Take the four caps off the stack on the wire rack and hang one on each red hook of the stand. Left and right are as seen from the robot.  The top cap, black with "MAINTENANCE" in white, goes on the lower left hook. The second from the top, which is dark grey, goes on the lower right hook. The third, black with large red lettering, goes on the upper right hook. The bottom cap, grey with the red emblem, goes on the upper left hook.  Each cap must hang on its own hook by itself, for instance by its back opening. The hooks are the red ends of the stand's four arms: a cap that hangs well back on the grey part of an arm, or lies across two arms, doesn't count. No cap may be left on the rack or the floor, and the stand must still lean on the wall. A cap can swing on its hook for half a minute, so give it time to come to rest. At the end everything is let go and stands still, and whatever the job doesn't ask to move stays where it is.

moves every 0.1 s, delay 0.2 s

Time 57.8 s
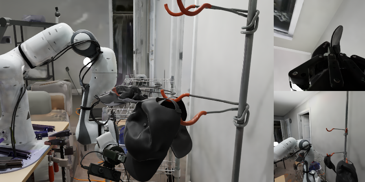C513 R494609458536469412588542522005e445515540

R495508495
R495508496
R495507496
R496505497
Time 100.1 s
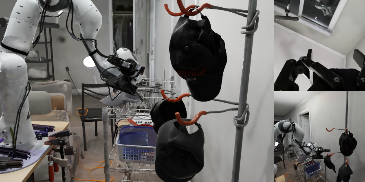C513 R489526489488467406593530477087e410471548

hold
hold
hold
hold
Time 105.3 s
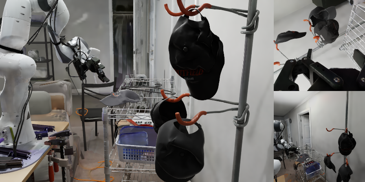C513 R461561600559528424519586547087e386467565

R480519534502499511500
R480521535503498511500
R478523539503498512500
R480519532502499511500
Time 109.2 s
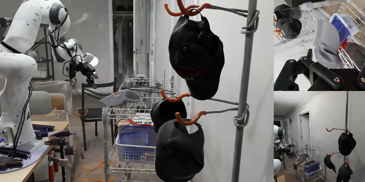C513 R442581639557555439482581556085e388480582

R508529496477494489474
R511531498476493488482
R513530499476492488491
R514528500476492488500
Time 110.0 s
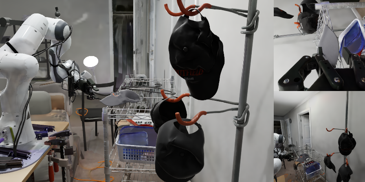C513 R443595632567517428493598517048e388500598

R521510495487495492500
R522503495492496494500
R519497499496496496500
R517494500498496497500
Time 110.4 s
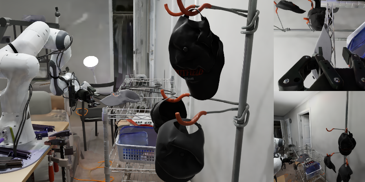C513 R446602628571499429501600499048e386511604

R514493500499496498500
R514494498499496498500
R515494497499496499500
R515494496499496499500
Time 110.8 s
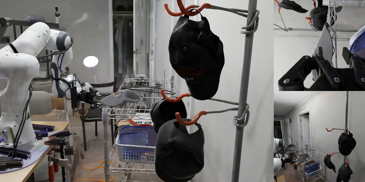C513 R449602627571496429503600497048e387513604

R515494495499496499500
R514494495499495499500
R512495497500495499500
R510495499500495499500
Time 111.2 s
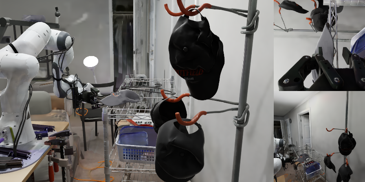C513 R452602625570495429503600496048e388513604

R508495501500495500500
R508495501500495500500
R508495501500494500500
R508495501500494500500
R507496501501495500500
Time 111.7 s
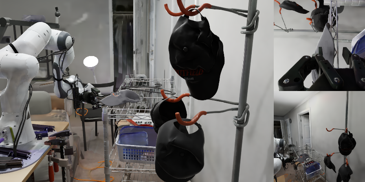C513 R453602624570494429504600496048e389513603

R505498501501497501500
R503499501
hold
hold
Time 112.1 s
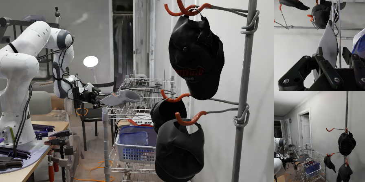C513 R454600624572494431504600495048e389511603

hold
hold
hold
hold
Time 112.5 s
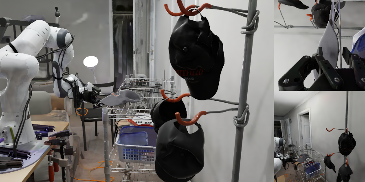C513 R454600625573495432503600496048e389509602

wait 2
R500501501500500499460
R500502501500500499460
R499502501500500499460
R499502501500500499464
R499502501500500499473
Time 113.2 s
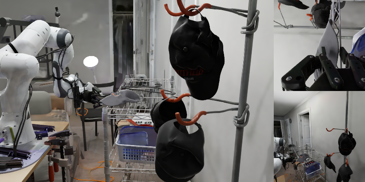C513 R454600625573495432503600496031e389509602

R499502501500501499481
R499495501501501500482
R499488501501501500482
R500477500
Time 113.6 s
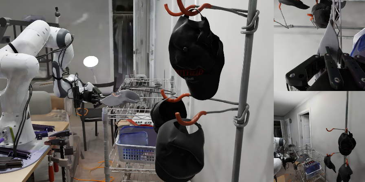C513 R454600625573494432504600496018e388509602

R501468499
R503452496
R504440492500500501484
R505431488499500502486
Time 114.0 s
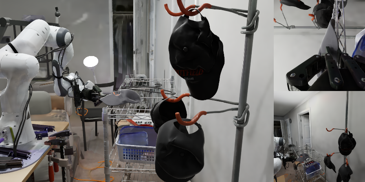C513 R455596626573494432506600497015e388507601

R505427485498500502488
R503443486498499502490
R499462487498499502491
R497478488498499502493
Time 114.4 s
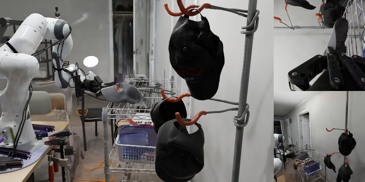C513 R457580625572495431506600498008e388498597

R497489490498499501493
R498492492498499501493
R498492493
R499491495
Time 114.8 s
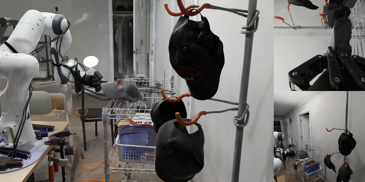C513 R457575624572494431505600497007e387492594

R499491497
R500493498
R500496499
hold
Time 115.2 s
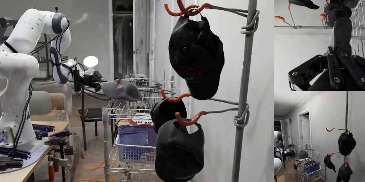C513 R457574623573494432504600496007e387491593

hold
R500503501
R500502501
R500502502
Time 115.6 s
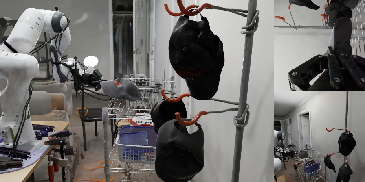C513 R457572622573495432504600496007e387489592

R500502502
R500502502
R500502502
R500502502
R500502502
R500502502
R500501502
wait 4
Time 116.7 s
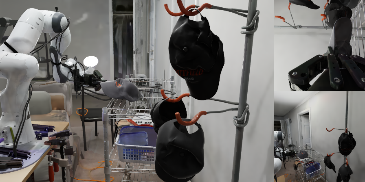C513 R457573622573495432504600496007e387490592

hold
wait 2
R502480485498504495493
R504461470497507490493
R507445458496510487493
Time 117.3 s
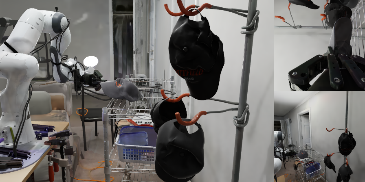C513 R457573622573494432504600496007e387490592

R509436451497510485493
R508432446498510484493
R507431443498510484493
R506432441498509484493
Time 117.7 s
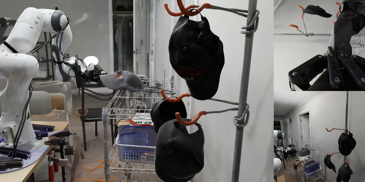C513 R459559614564481425516598489007e388488590

R506432441498509484493
R506433441497508484493
R507433441497508483493
R507434442497508483493
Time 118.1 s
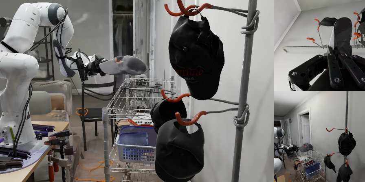C513 R461539600550468420530594482007e388481584

R506434442497508484493
R506435442497508484493
R506435441497509484493
R508436441498509485493
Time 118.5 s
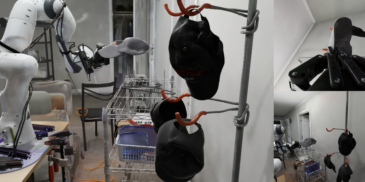C513 R464520586534456417543586473007e389474576

R509437441498510485493
R512439440499512486493
R515440441500513487493
R522445442503517490493
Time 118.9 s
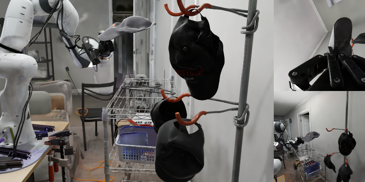C513 R467501571516449416553577464007e390469568

R528448444505520492493
R522464461505515496493
R514478478504509498493
R505492494502503500493
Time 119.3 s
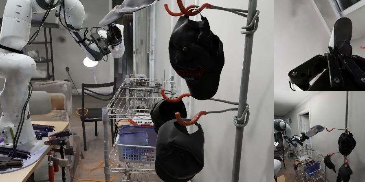C513 R473485554496449414555571456007e393467561

R502498503
R501500504
R501500502
hold
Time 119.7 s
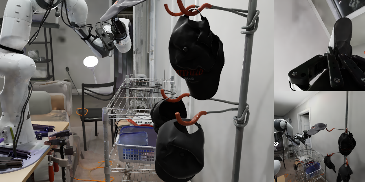C513 R475481550490452413554571454007e394467560

hold
hold
hold
hold
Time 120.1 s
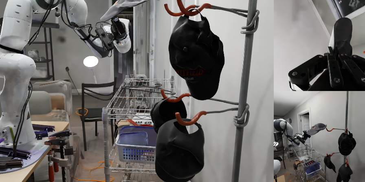C513 R475481551491451413553571454007e395467560

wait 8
R513508496
R526514492499500501493
R527515492
R525520494
R522523497
R519526499
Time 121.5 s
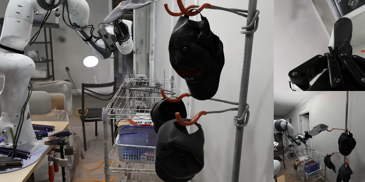C513 R480484548491451413552572454007e397468561

R517529499
R515530497501500496493
R514532496502500495493
R514535495503500492493
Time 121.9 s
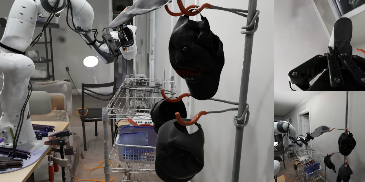C513 R486489548492449414551572452007e401471563

R513537495504499489493
R517542494505498484493
R521547493506497481493
R526551492507496478493
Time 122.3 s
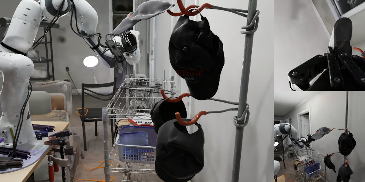C513 R489496546490449414555569453007e405476566

R529554492508495477493
R524543494507496482493
R525539495507496482493
R524534497507496482493
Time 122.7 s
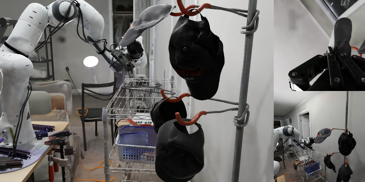C513 R495507544485455412569559458007e412482570

R523531498508496482493
R519526499507497486493
R519524498506498488493
R518523498506498490493
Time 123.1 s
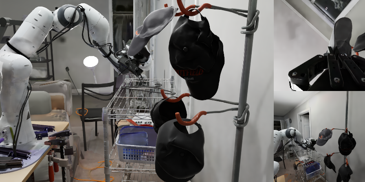C513 R500513543482460410579549463007e417488571

R518523497506497490493
R517523497506497491493
R516522496506497492493
R516521496506498493493
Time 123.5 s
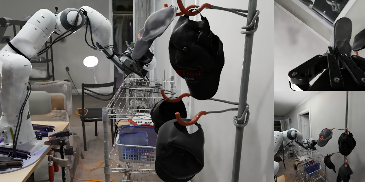C513 R503516544480464409584542465007e420492572

R516521496506498494493
R515521496506498494493
R513520496505498496493
R511518496505498497493
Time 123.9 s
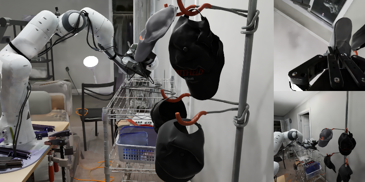C513 R505518543479466408587537467007e421494572

R510517496505498499493
R509516496505499499493
R508516496505499500493
R508516496505499500493
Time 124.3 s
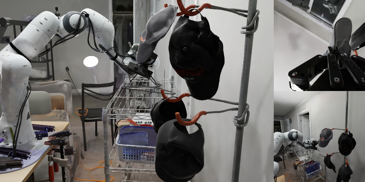C513 R506519543479467408588535468007e422496573

R505512497503499499493
R498505500
R495501503
R495500504
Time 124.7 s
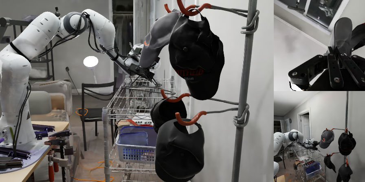C513 R509523542481471406588537471007e423496572

R494500503
R495500503
R495499503
R495499502
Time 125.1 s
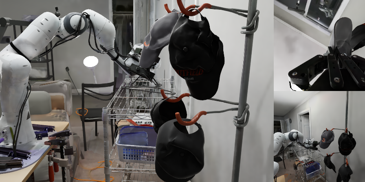C513 R509523542481472406589536471007e423497573

R496499502
R496499502
R496499501
R498499500
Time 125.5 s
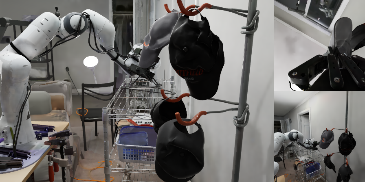C513 R509523542481472406589535471007e423497573

hold
R500499498
R500499498
R501499498
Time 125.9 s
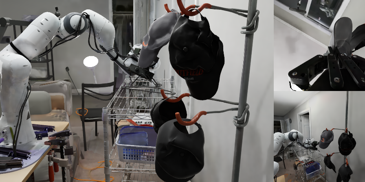C513 R508523543480471406589535470007e423497573

R501499498
R501499499
R501499499
R501499499
R501499499
R501499499500500501540
R501499500500500501540
R502500502500500501540
R502500504500500500540
R502504516500500500540
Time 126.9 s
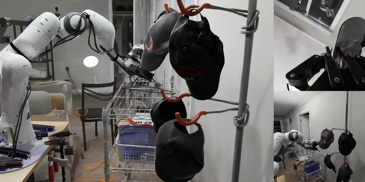C513 R508523543480471406589535470022e423497573

R501507528500500500540
R493510540500500500540
R485512546500500501536
R481513545500501501528
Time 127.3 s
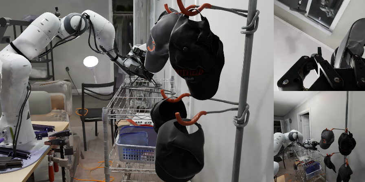C513 R507524545480471406589535471055e423498574

R477511536501502501519
R477509525502502500511
R479507516503502500500
R481505510503502499500
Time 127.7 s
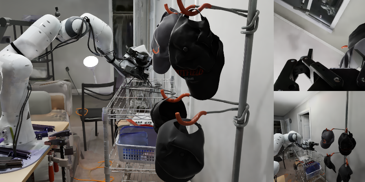C513 R502526557482469407589535471086e421501578

R483504506503501499500
R484504504
R485503504
R484502503
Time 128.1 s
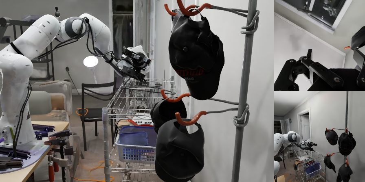C513 R497527561480469407589535470087e419501580

R484501503
R484501503
R487501502
R490501501
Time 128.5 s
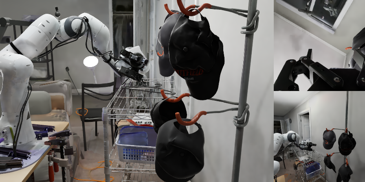C513 R494527562480469407589535469087e418500580

R493501500
R494501499
R495501499
R497500500
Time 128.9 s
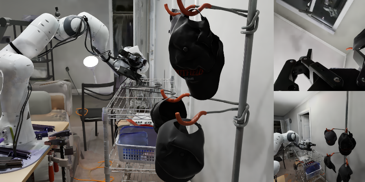C513 R493527562480470407589535470087e417498580

hold
hold
hold
R502502500
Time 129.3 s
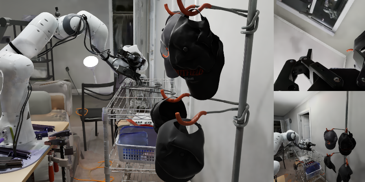C513 R491527562480471406589535470087e417497580

R502502500
R502501500
R502501500
R502501500
